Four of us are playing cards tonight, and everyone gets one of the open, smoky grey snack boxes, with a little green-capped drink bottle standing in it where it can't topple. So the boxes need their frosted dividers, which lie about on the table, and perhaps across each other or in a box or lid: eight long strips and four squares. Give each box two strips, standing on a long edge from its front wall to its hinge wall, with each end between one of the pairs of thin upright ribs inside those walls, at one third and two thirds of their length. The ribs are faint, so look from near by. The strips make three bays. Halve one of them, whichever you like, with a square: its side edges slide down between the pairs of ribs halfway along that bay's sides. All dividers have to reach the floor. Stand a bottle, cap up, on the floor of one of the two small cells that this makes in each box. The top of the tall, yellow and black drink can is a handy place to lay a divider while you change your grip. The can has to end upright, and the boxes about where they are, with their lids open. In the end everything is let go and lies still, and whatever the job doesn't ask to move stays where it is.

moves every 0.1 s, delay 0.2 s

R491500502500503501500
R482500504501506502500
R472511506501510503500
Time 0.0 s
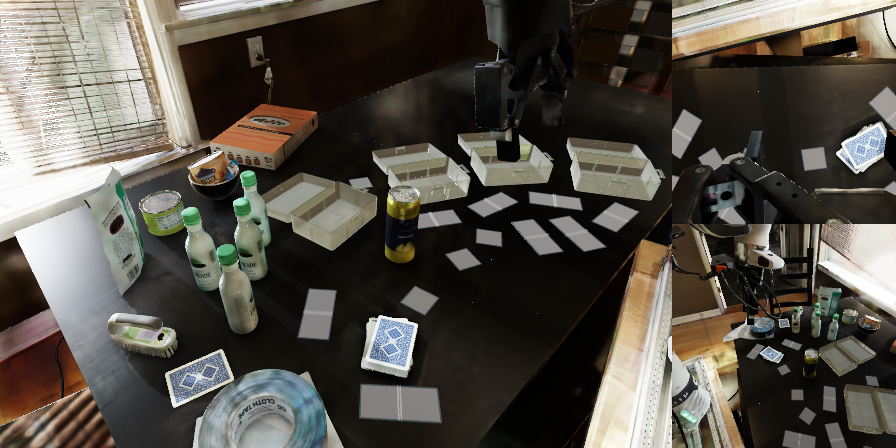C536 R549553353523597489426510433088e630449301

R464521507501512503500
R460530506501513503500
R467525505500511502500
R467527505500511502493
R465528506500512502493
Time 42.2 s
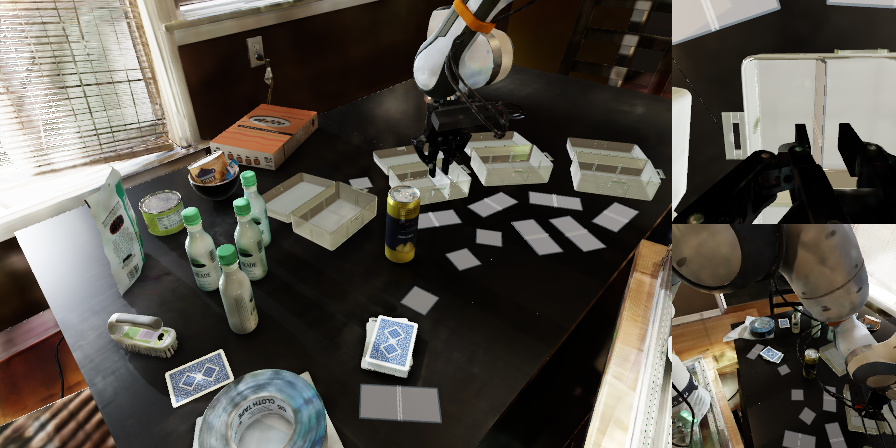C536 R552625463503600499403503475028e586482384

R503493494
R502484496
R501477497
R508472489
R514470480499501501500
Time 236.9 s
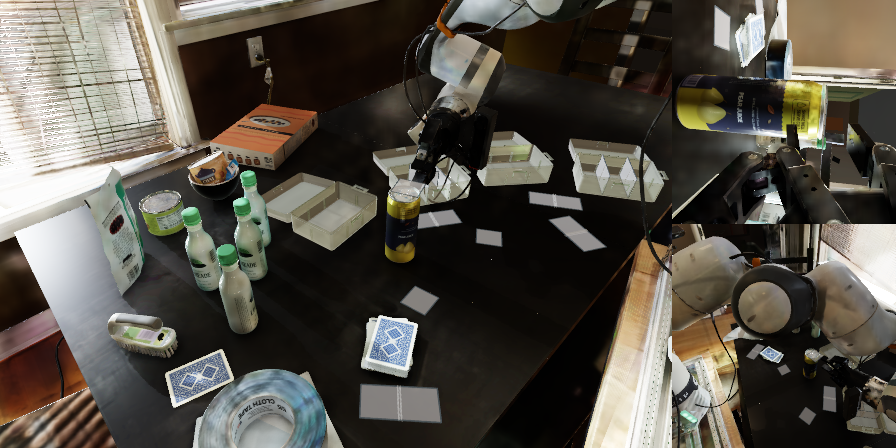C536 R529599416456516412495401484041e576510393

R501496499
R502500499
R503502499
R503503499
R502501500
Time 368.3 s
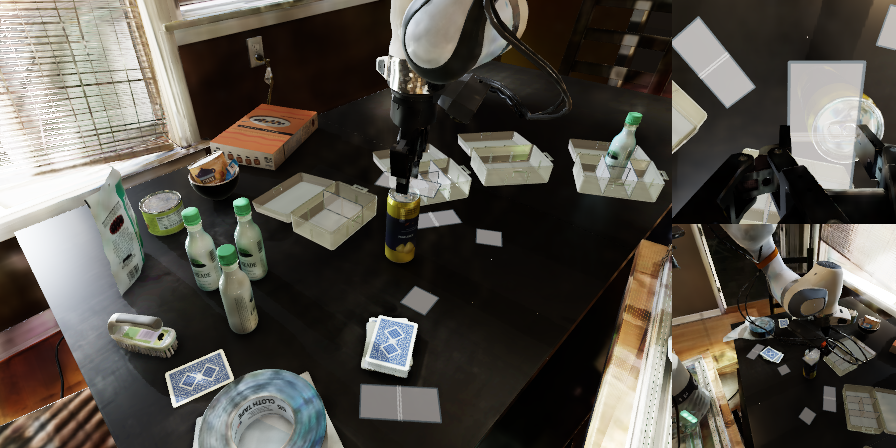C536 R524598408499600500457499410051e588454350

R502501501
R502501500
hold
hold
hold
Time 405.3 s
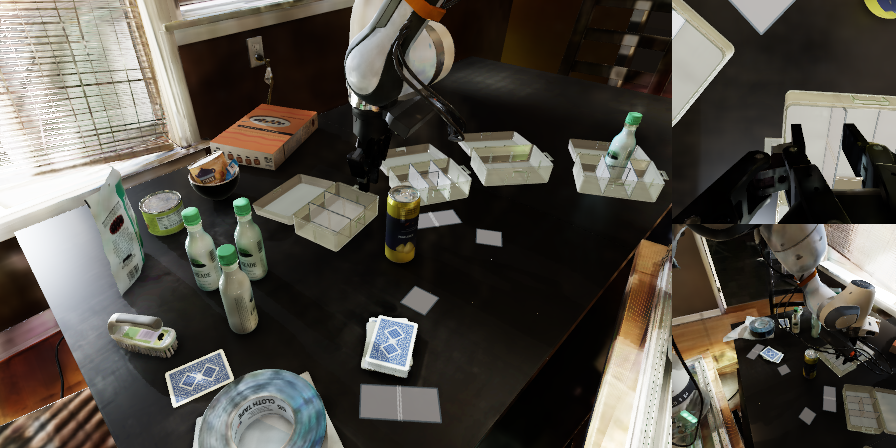C536 R511614434497600501448499415035e572472368

R544497506500492501500
R544497501500493502500
R543497497500493502500
R542497488500492502508
R540497482501492502508
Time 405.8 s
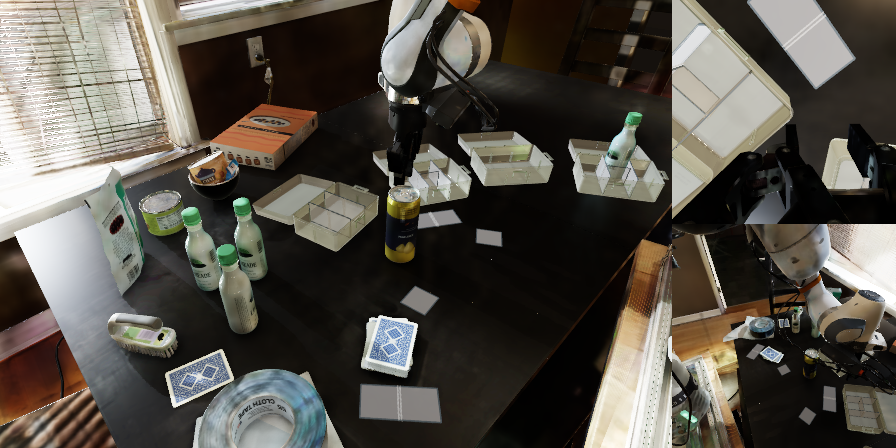C536 R529614438499600500454499411042e579469369

R538497478501492502506
R537497473501492502500
R536497471501492502500
R536497471502493502500
R535500471502493502508
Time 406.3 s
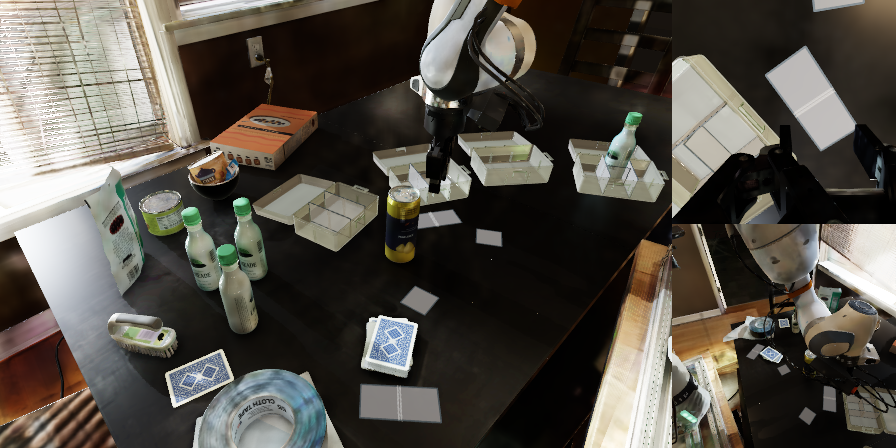C536 R546614431501600498460499408050e586464366

R535503471502493502508
R532505474502493502506
R524504482502494502500
R518507488502494502504
R513508493502495502500
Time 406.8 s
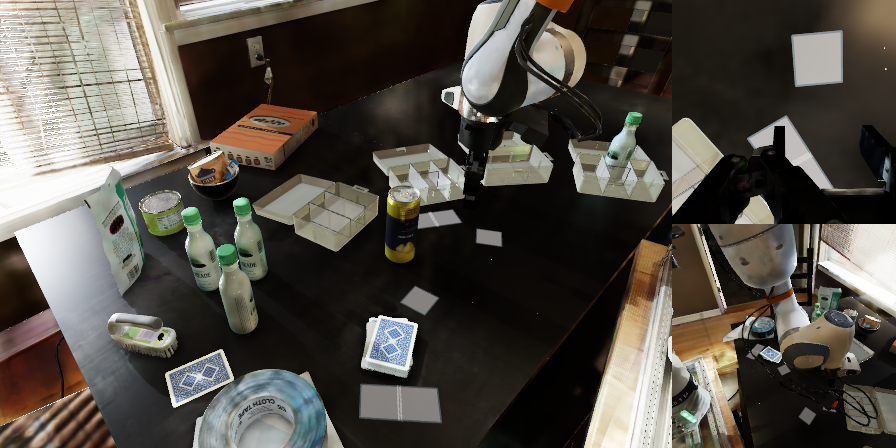C536 R560617420501600498466499406058e591459362

R511510496502495502500
R510510498502496502500
R509510500502496502500
R507510502502497502500
R506510503502497502500
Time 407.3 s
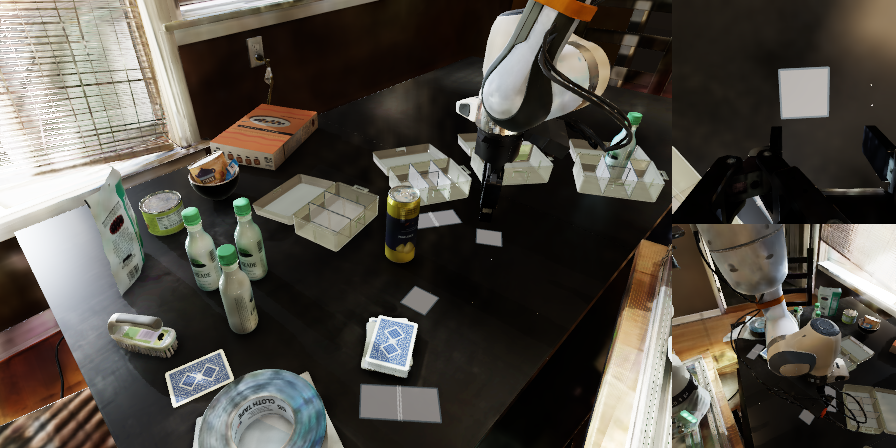C536 R565619415501600498469498405062e592459362

R506511504502497501500
R506511505502497501500
R505511505502497501500
R502509506502497502500
R499507507502497502500
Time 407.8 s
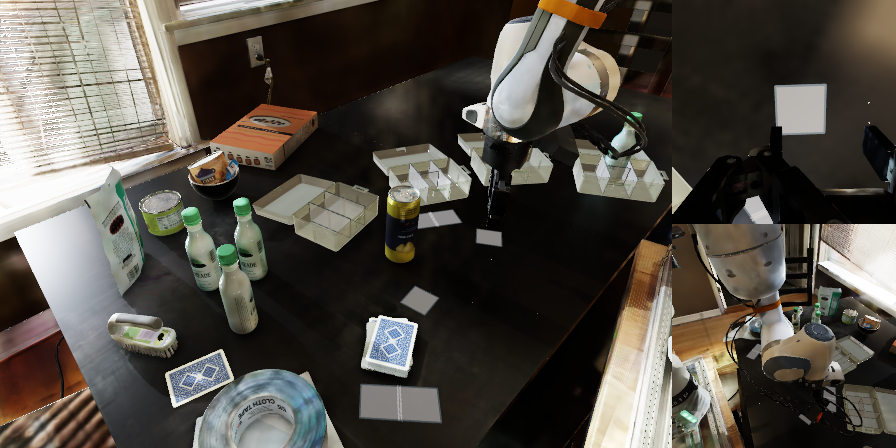C536 R568621413502600498471499404062e593459363

R498505508502498502500
R498505508502498502500
R498504508502498502500
R498504508502498502500
R499504507
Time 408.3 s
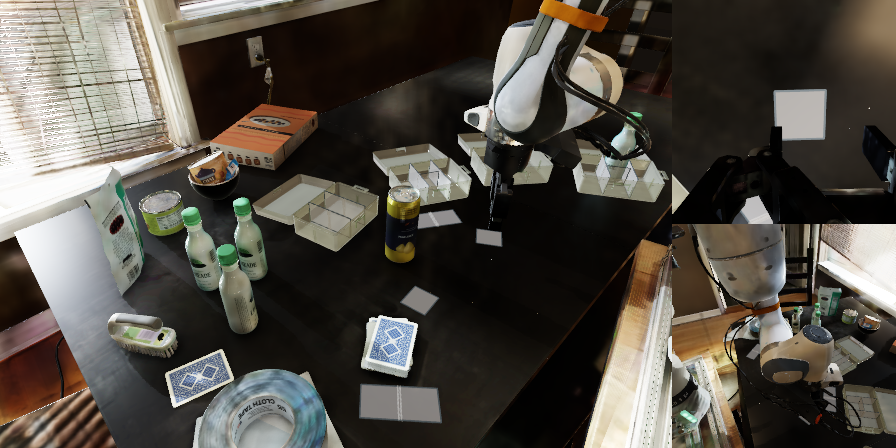C536 R569622412502600499471499404062e593460364

R500504506
R500503504
R498501504
R497500503
R496499502
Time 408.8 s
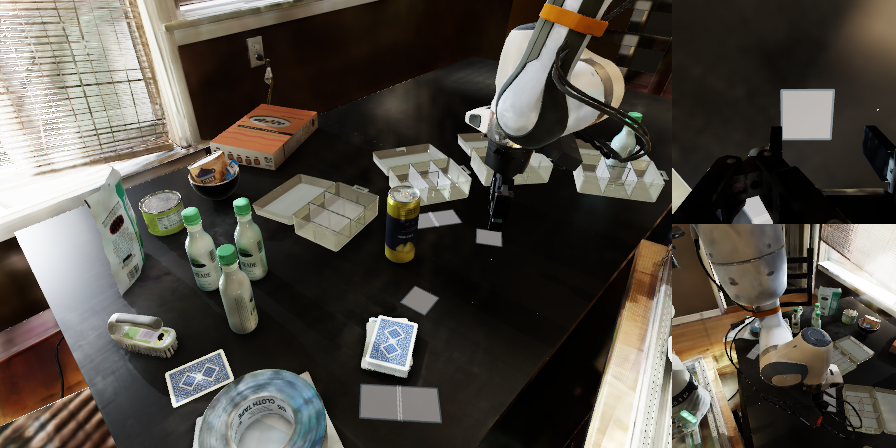C536 R569623414500600500473500404062e593460365

R497500500
R498500499
hold
hold
hold
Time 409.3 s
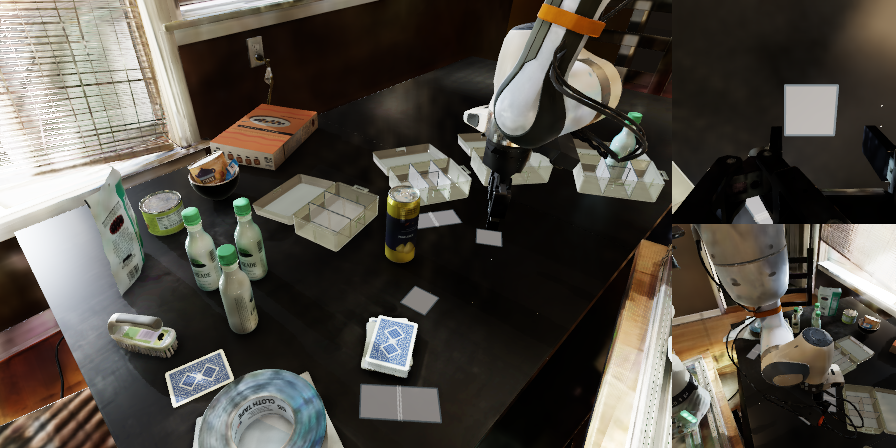C536 R568623414500600501473501404062e592461366

hold
R502509500
R503517500
R504522501
R504520503
R504519504
R503516505
R503514505
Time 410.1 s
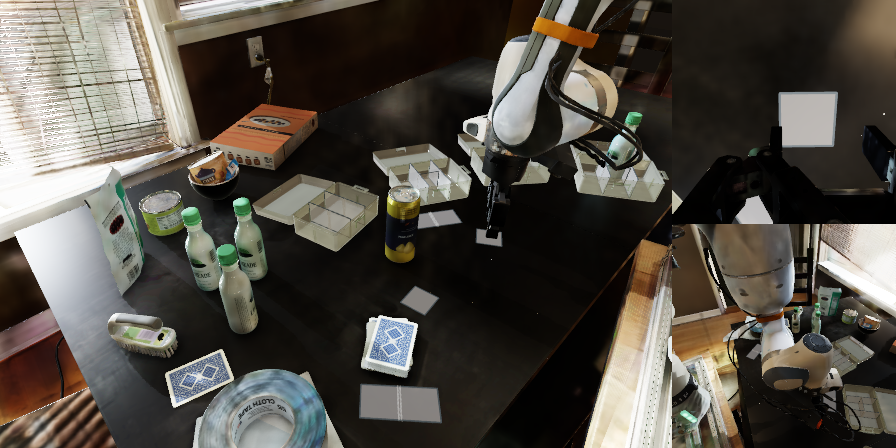C536 R569628413500600499473499404062e591464369

R503512505
R503512505
R503510505
R502509504
R502508504
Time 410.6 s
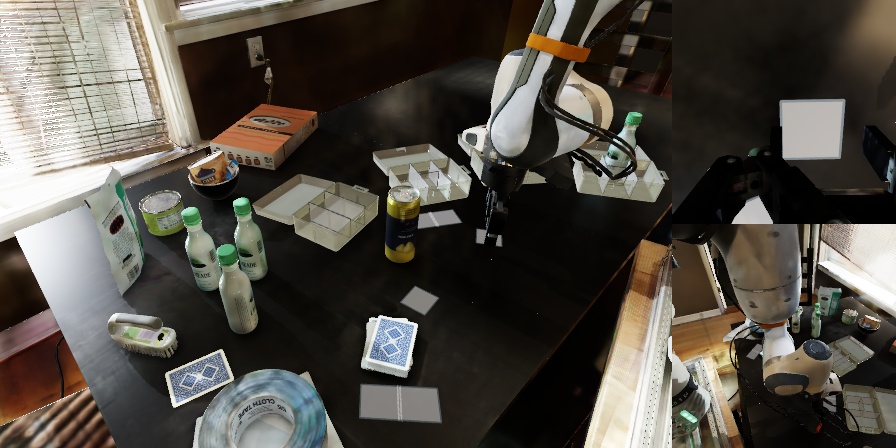C536 R569633414500600498472498404062e590467373

R502505504
R502503504
R503502504
R503501504
R503500503
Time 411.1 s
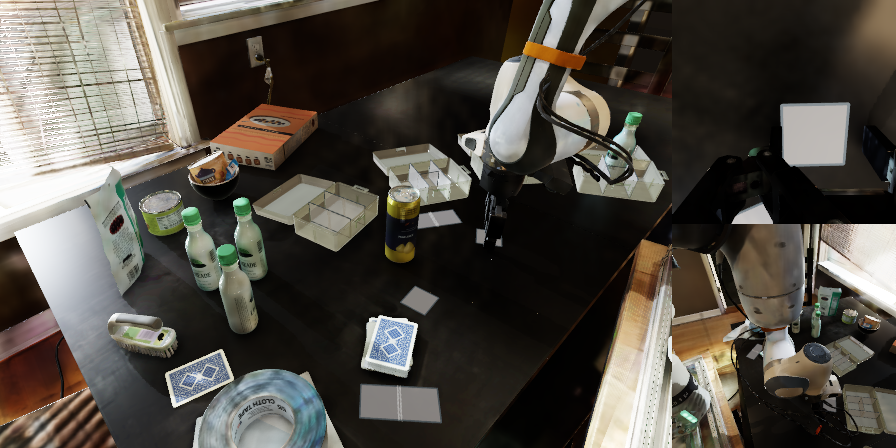C536 R569635414499600498472498404062e590469375

R502500502
hold
hold
hold
hold
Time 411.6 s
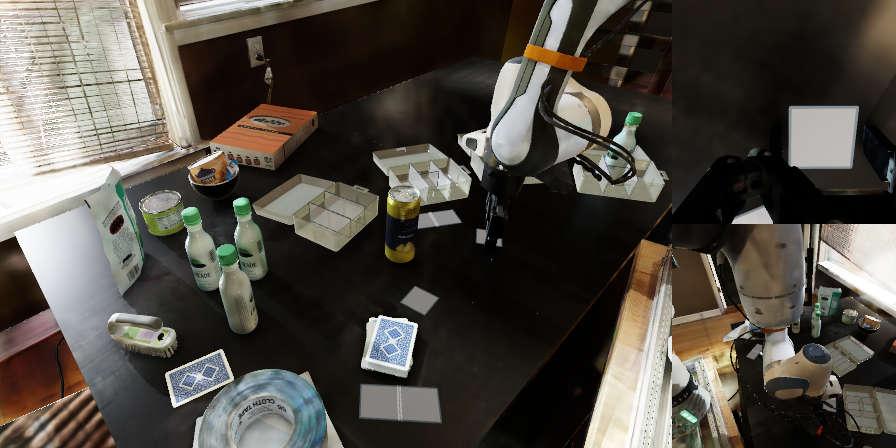C536 R569635415500600500473500404062e589470375

hold
hold
R501500499500500500460
R500500499499500500460
R500500499499500500460
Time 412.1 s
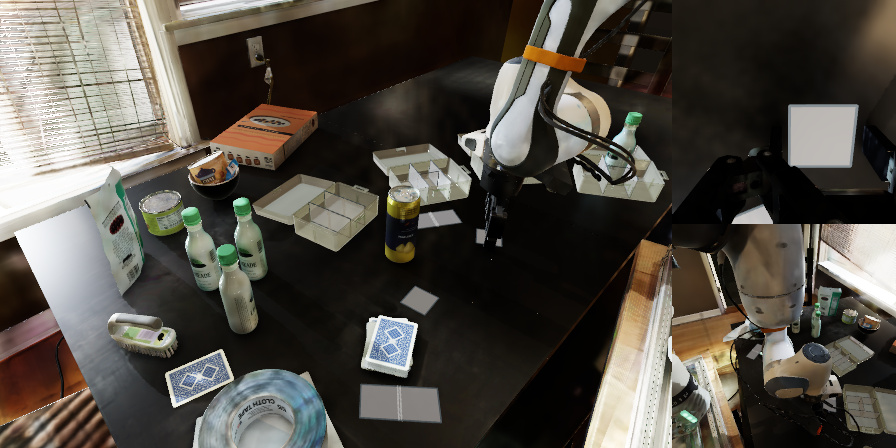C536 R569635415500600500473500404061e588470375

R501501499499500500460
R501501500499500500460
R501501500499500500460
R501501500499500500460
hold
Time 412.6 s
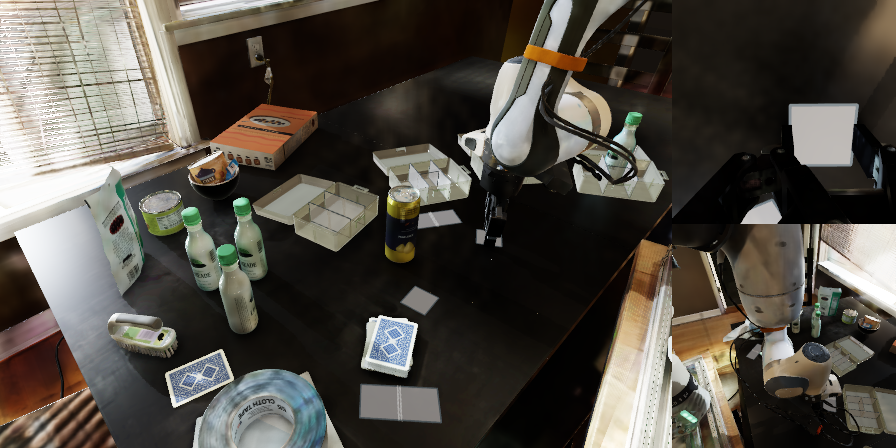C536 R569635415500600500473500404048e588469375

hold
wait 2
R500493499
R499485499
R493464497500502500490
R487443496500504500490
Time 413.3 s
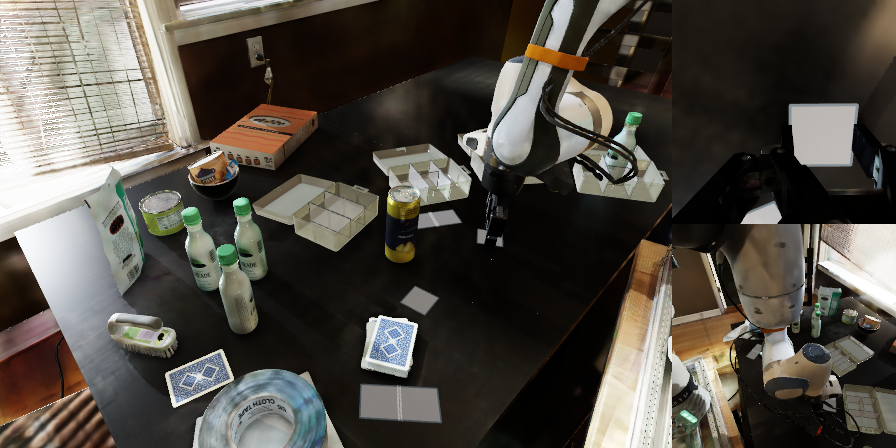C536 R570635415500600500473500404048e589469374

R478426493501507500490
R474415488501510500490
R481433485501508500490
R479435481500508500490
R476436478500509500490
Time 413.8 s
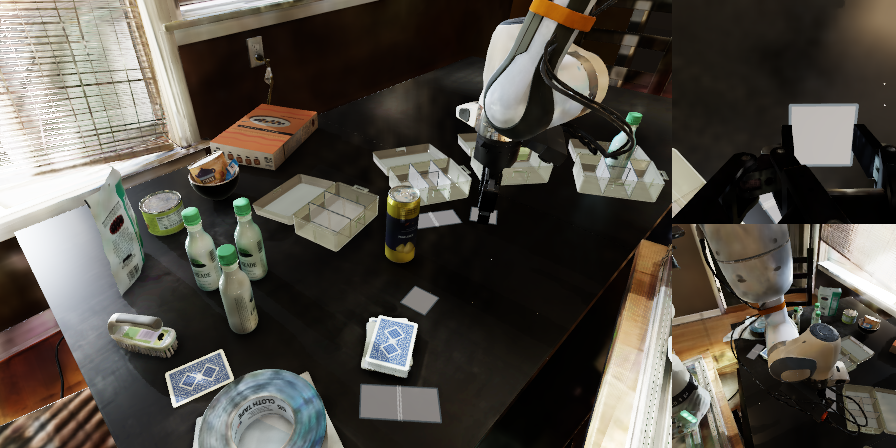C536 R564619416500600500468500405048e593460364

R463437475500511500490
R451437473500511501490
R446452471500511501490
R445467473500510501490
R447480475500509501490
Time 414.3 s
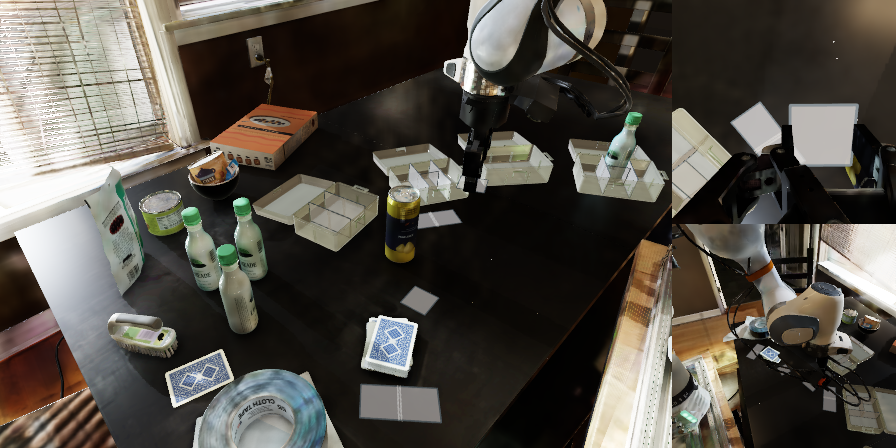C536 R553600412501600500458500409048e595451347

R448489478499509501490
R449493480499508501490
R452496482499507501490
R460498485499506500490
R467503488498505500490
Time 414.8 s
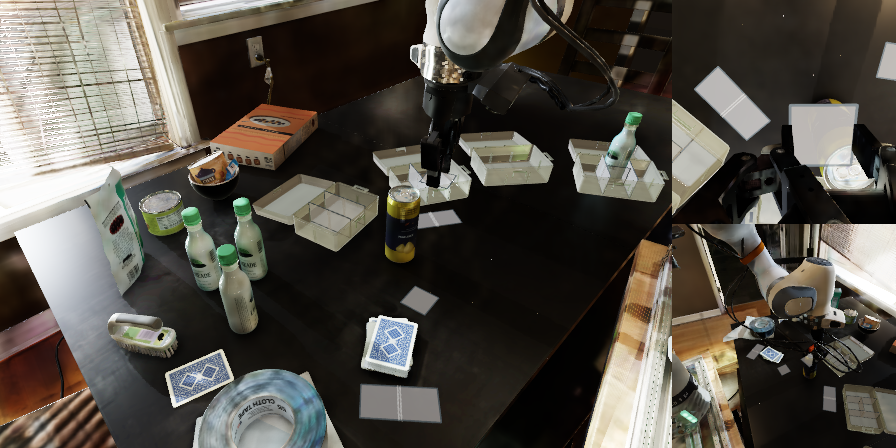C536 R535593405500600501449501414048e593449341

R473506490499505500490
R476507492499504499490
R479507493499503499490
R480506493
R482505494500502500490
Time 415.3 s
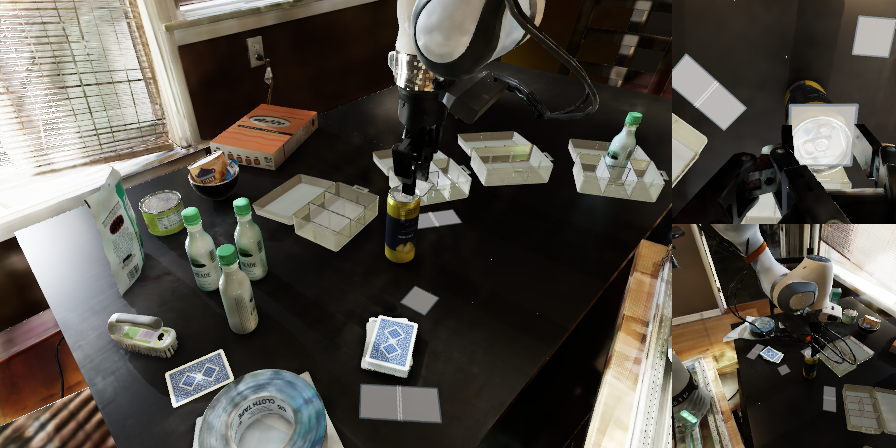C536 R526595401500600500444500417048e590451343

R483504494
R483503494
R483503494501502500490
R484501494
R486500495
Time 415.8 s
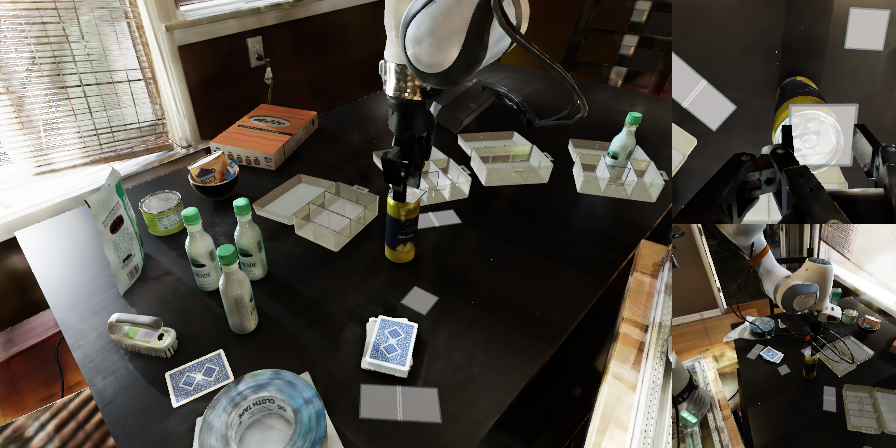C536 R523598400501600499442500418048e587452346

R489499496
R491498497
R491498497
R491497497
R492498497
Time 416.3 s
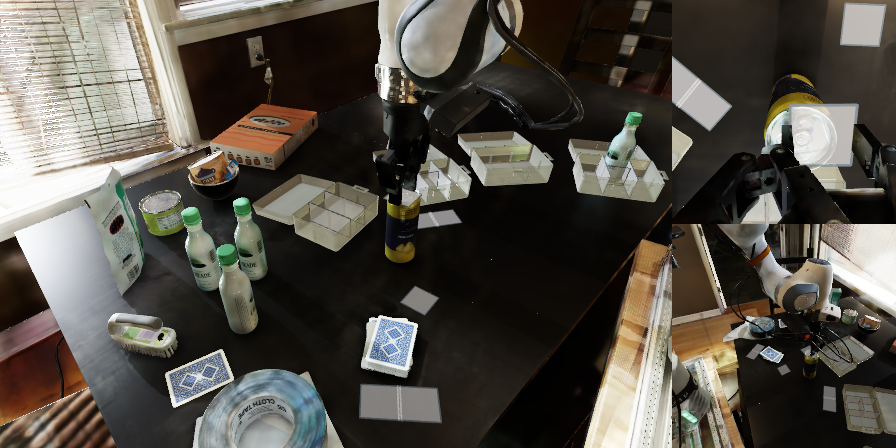C536 R521599400501600499441500419048e586453347

R495499498
hold
R502500502
R502500502
R501500502
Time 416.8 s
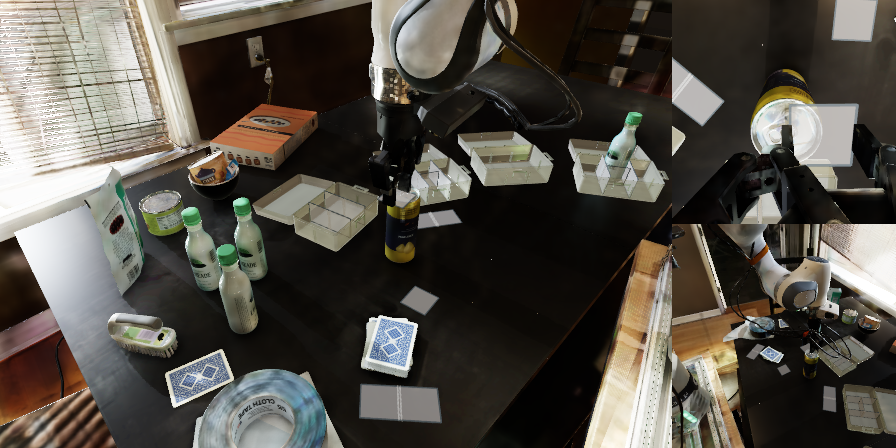C536 R519598398501600499441500419048e586453346

hold
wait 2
R500502500
R500504501
R501504501
R501504501
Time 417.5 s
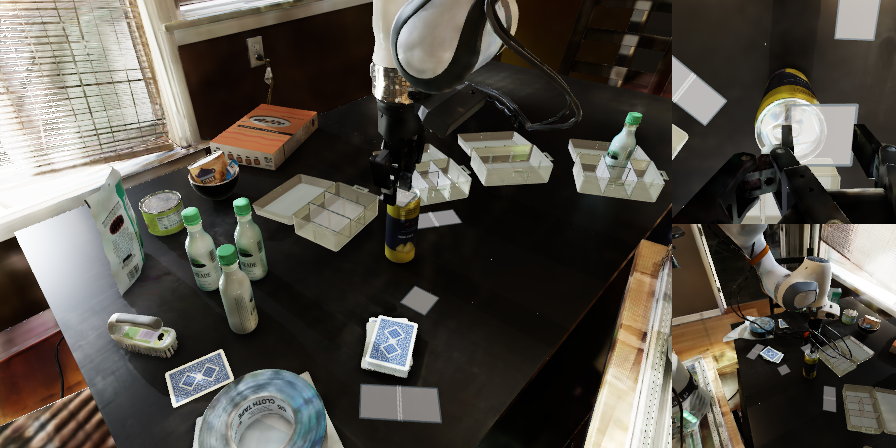C536 R519598399501600500441500419048e586453346

R500503500500500501518
R500502500500500501518
R500502499500500500518
R501502499500500500512
R501501499
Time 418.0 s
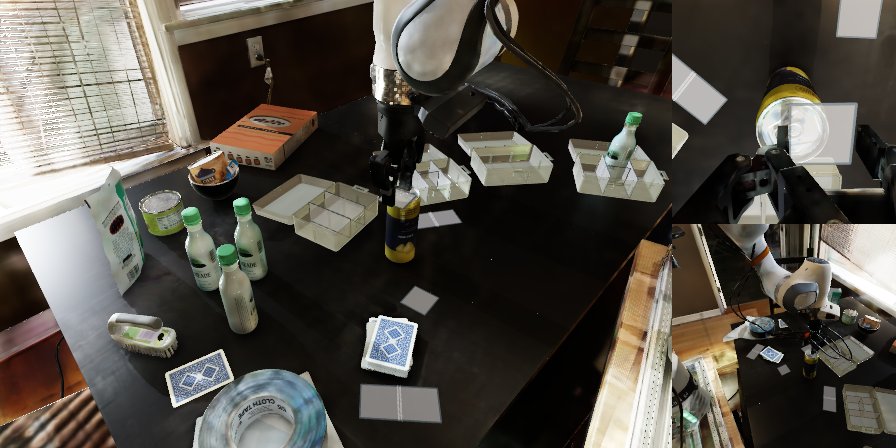C536 R519599400500600500441500419058e585453347

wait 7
R501493499
R501486500
R500478498
R499471497
R499473493505500495500
R499478488511500489500
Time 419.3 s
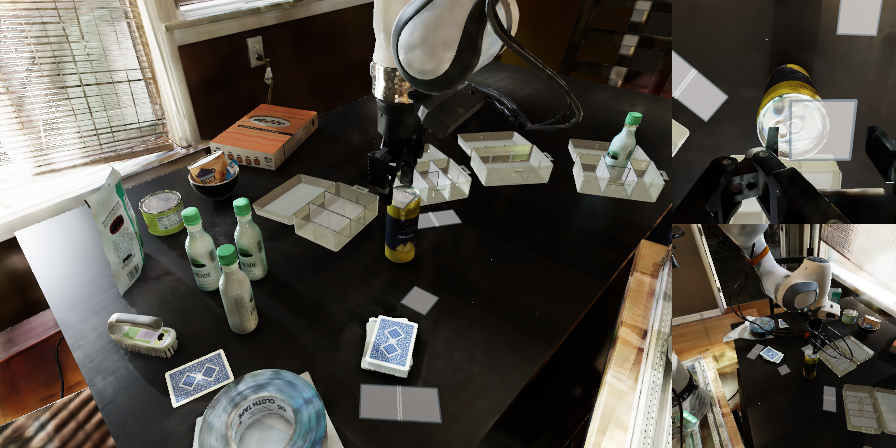C536 R519597400500600501441501419066e586453346

R498485485516500485500
R498489485519501483500
R500491489520502482494
R500490494522502482494
R498489498523503482492
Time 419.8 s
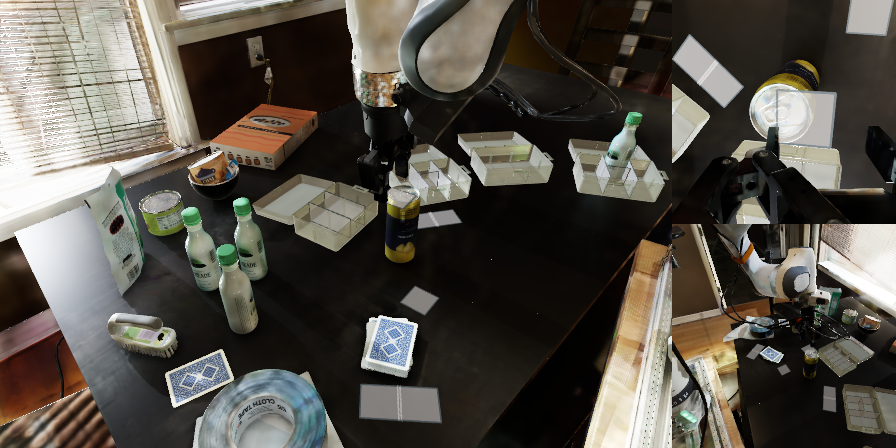C536 R517593396511598518444521420065e585451341

R495491500523503482500
R493494500523503482493
R492497500523503482500
R491499500523503482493
R490501500523502482500
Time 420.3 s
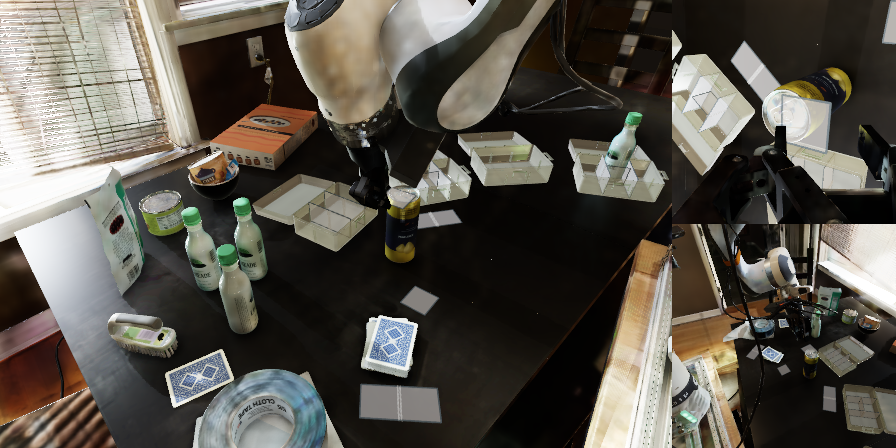C536 R517591392530585544452553430054e579453338

R490503500523502482494
R491505500523502482500
R492507501524503482493
R493508502524503482500
R494508504523503483495
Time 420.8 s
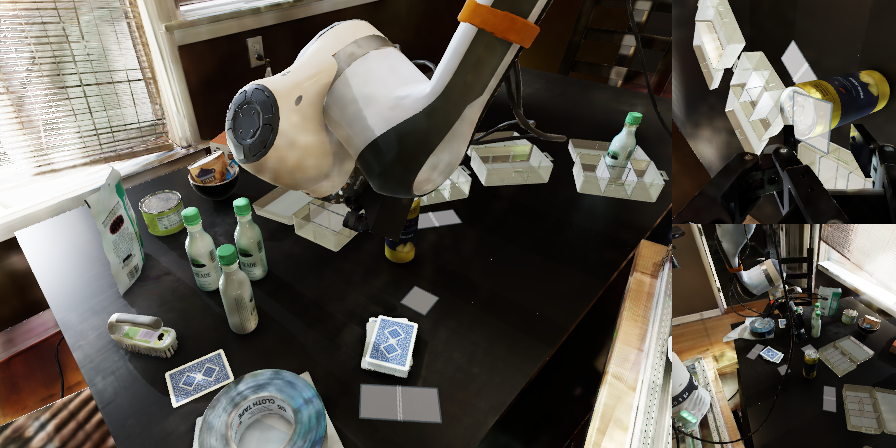C536 R515592391545561565466579449045e564461338

R494508505522503484500
R495505505518503487500
R495503504518503487500
R495502503519503486500
R495500502517503488500
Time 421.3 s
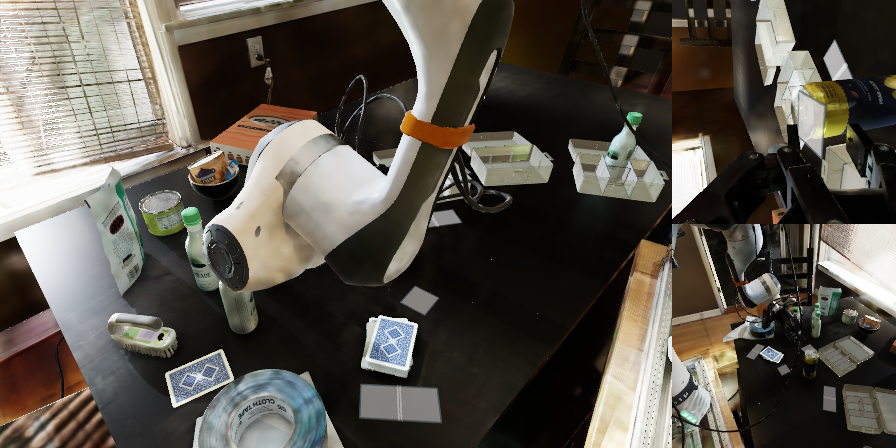C536 R515596391553534577481594471040e549475336

R495500501512502491500
R496499500507502495500
R497495501504503497500
R498491501503503498500
R498490500503503498500
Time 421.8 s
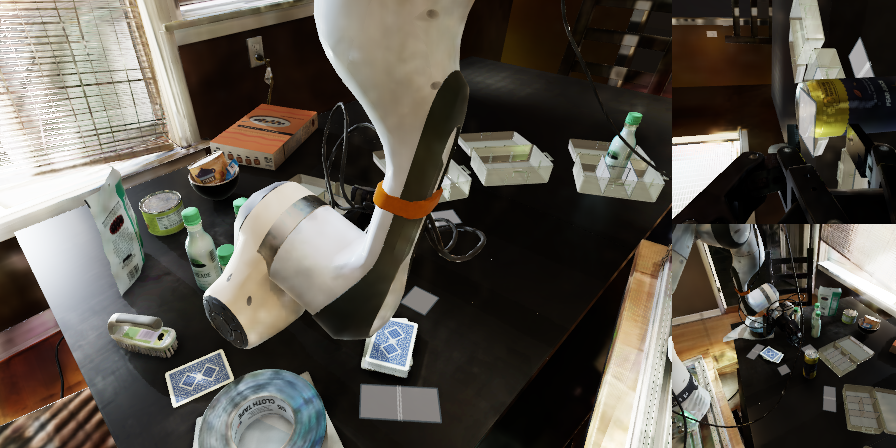C536 R514599392555518581490598485040e541485333

R499494499502503498500
R500498497
R501501496
R502502496
R502502496
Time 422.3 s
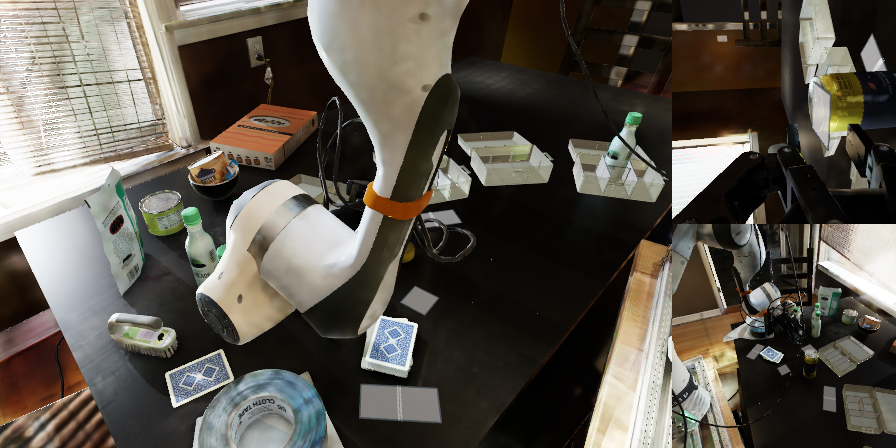C536 R513596393557514581491599489040e540487333

R502501496
R501500497
hold
hold
hold
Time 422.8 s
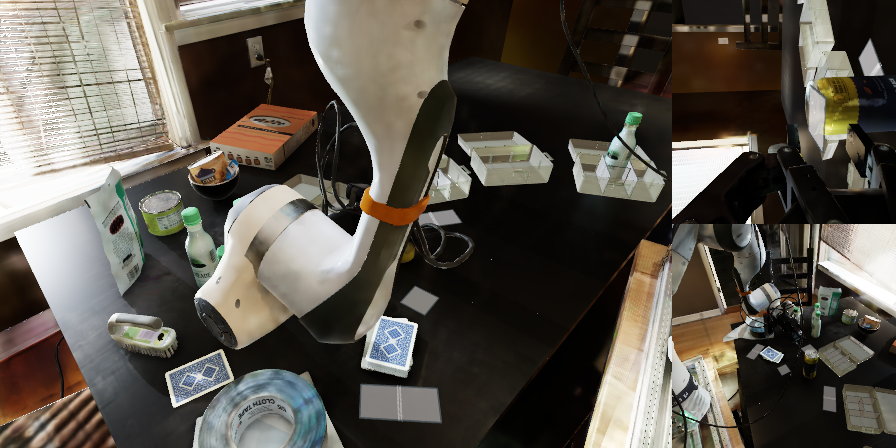C536 R514597392558514580492599488040e539487333

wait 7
R506500508
R511501515
R514502519
R515503521
R511503518
R506503513499497501500
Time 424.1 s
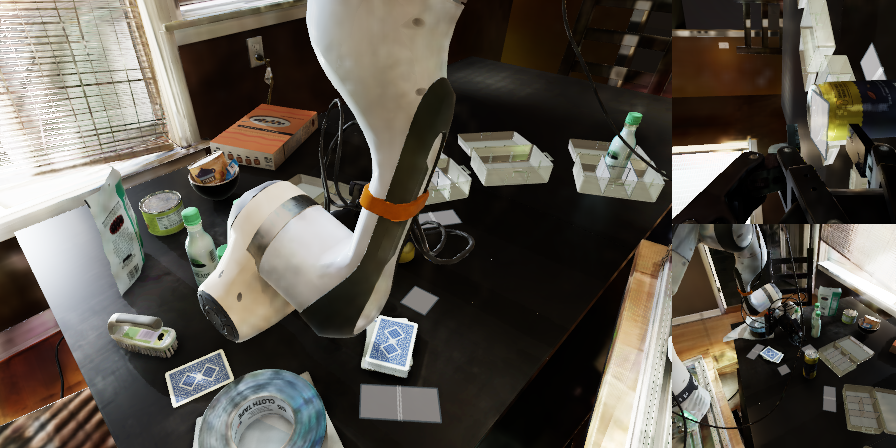C536 R516597394560514579492599489040e540487335

R502503510499495502460
R499503508499495502460
R499503508499495502462
R498503508499495502473
R498503508499495502483
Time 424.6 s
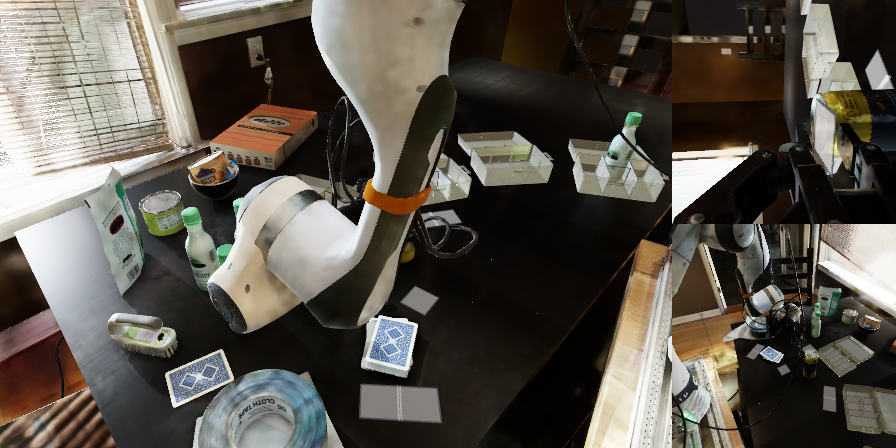C536 R518597396561513578493599489022e540487336

R500501506499496502493
R500501504499497502500
hold
hold
hold
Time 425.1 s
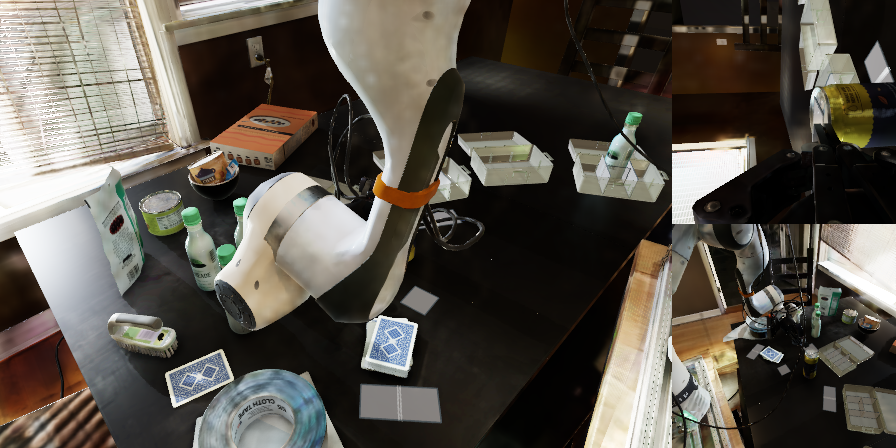C536 R518597398558515580492599487001e541486336

hold
hold
hold
R500495500
R500489500
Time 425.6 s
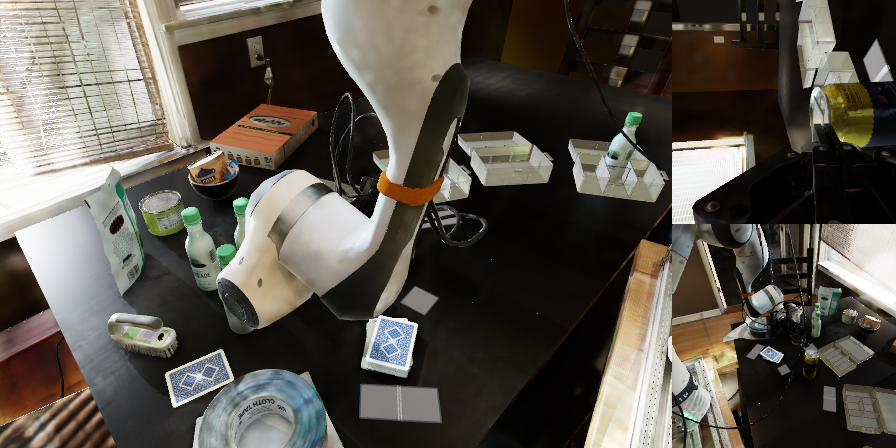C536 R518597398557516581491599487001e542485336

R499483502496507503499
R498478503492513506499
R496478507488519509499
R493480510484522512499
R489484512483523513499
R487488512483524514499
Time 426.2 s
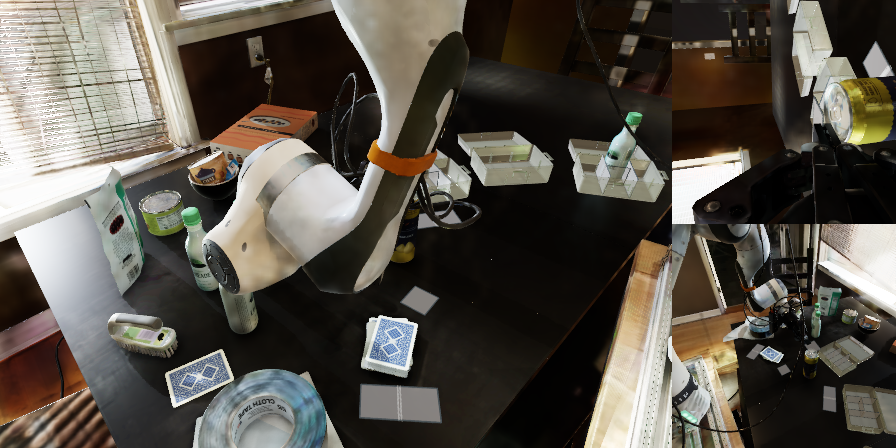C536 R517592400563523574483597484001e545481338

R486492510484524514499
R484495509485523514499
R482498509486522515499
R481499509486522516499
R480500509487522516499
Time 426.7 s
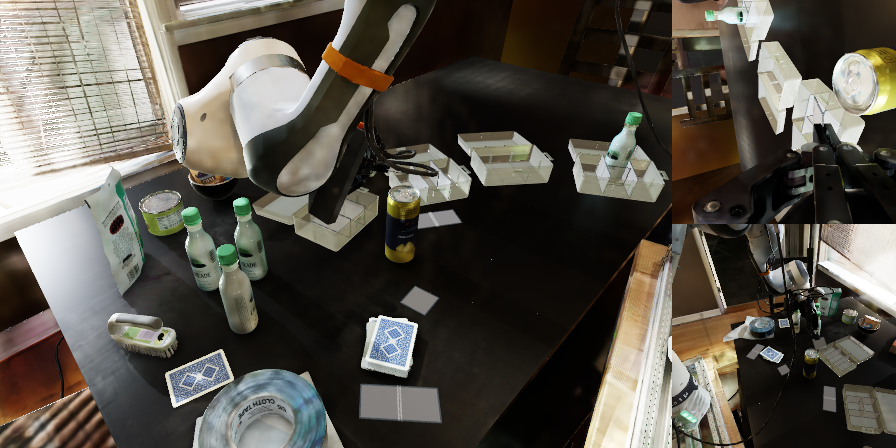C536 R514587407573546550459589478001e550477345

R480501510487522517499
R479503510488522518499
R478505510489522518499
R478507511490522518499
R477509511491522518499
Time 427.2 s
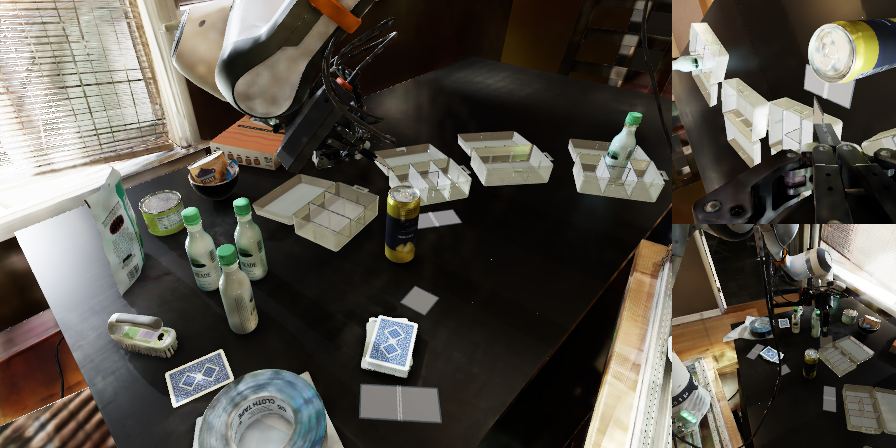C536 R509585413570567526435574483001e554477353

R476513510493522519499
R476515510494522519499
R476518508496523519499
R477518508497523519499
R477520507498523519499
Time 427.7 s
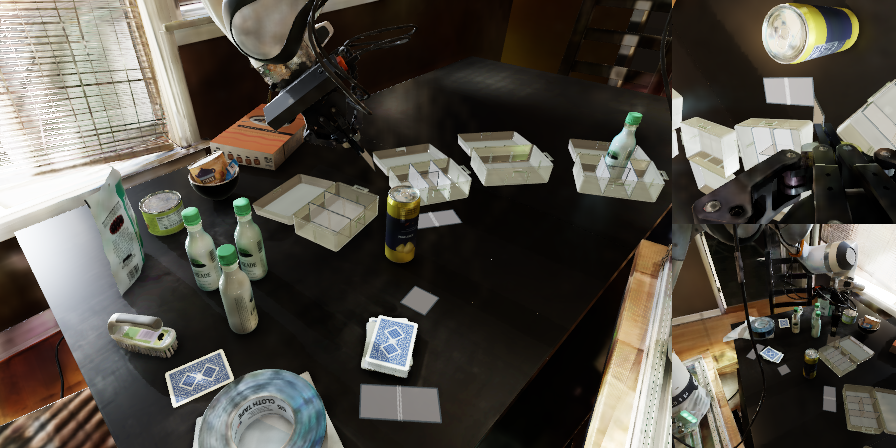C536 R504587420555583505417556498001e558477359

R478521506498522519499
R481522503499522519499
R483523501500522519499
R486523499501522518499
R488521497502522518499
